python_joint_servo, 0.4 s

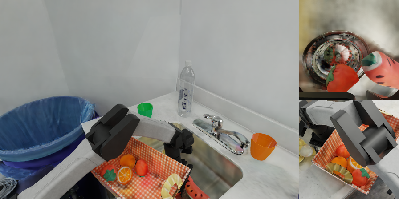R joints 3 155 118 -51 14 -27, 458 -38 -124, 3 -24 -97, 48 -85 22, 63. Camera 188 -333 515, 45 75 -49, 85 -53 -4
arm.servo_j([0.046, 2.713, 2.053, -0.891, 0.243, -0.464])
arm.gripper.move(0.063)

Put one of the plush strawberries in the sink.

arm.servo_j([0.072, 2.665, 2.095, -0.961, 0.248, -0.429])
